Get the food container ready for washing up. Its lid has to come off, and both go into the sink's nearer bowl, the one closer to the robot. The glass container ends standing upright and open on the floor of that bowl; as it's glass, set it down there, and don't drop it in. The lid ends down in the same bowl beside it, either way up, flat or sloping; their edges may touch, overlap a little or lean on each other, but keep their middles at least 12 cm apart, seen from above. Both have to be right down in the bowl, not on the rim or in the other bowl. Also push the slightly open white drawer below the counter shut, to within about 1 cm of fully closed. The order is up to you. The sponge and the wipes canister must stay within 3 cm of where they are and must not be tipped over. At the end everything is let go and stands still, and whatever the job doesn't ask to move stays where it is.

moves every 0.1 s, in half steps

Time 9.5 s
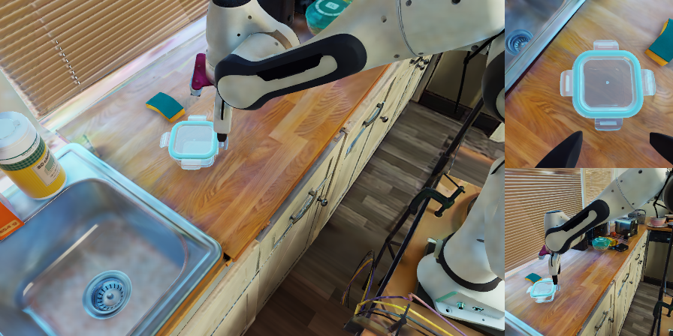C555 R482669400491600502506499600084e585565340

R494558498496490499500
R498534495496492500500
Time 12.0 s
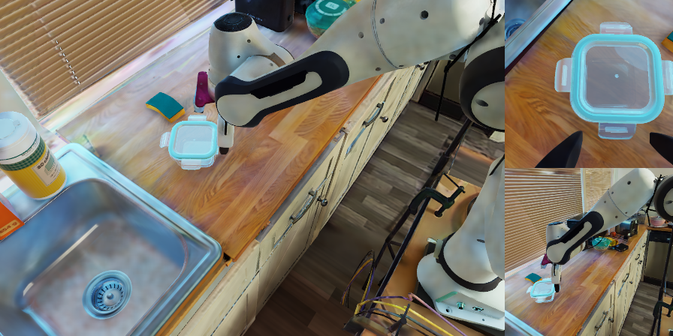C555 R483681399491600501502500600084e581568342

R493544506
R493530506
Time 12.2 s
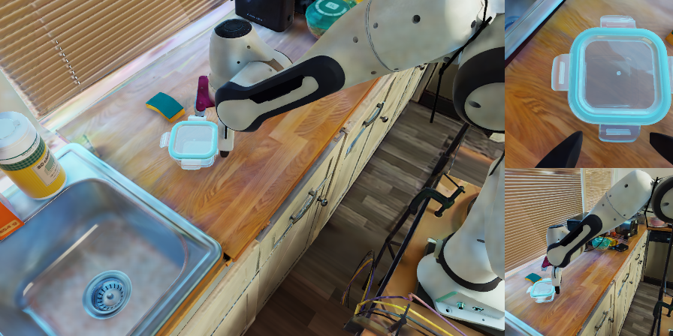C555 R483683399491600501502499600084e579568342

R493518506498500499474
R494512504498500499474
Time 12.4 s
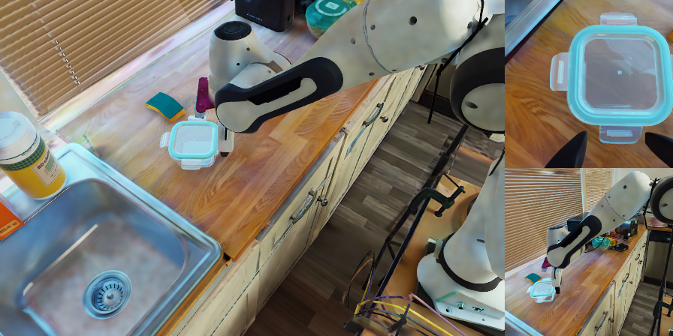C555 R483684399491600500503500600066e579569342

R494508504500500500485
R493508506
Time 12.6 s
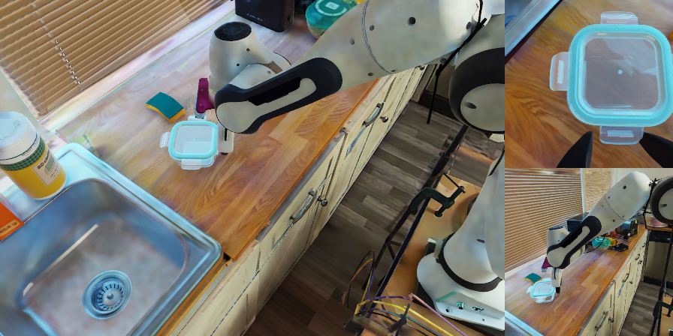C555 R483685399491600500503500600058e579569342

R493506506
R494504504
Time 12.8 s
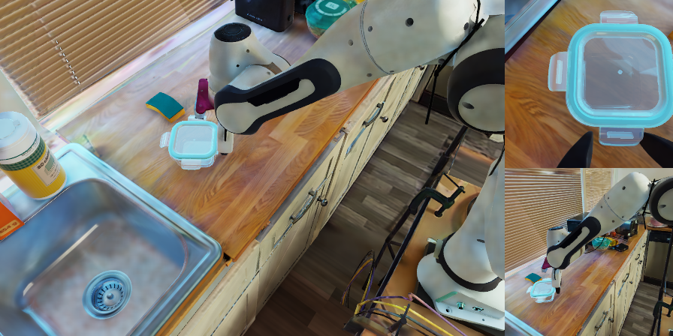C555 R482685399491600501503500600058e578569343

R496500505
R497498503500500500460
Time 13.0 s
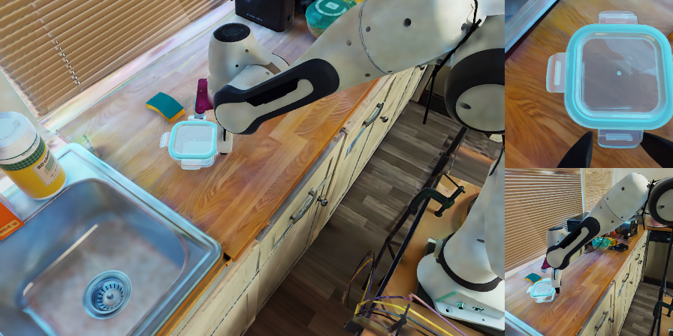C555 R482686400491600501503500600053e578569343

R500498500500500500460
R501498498500500500460
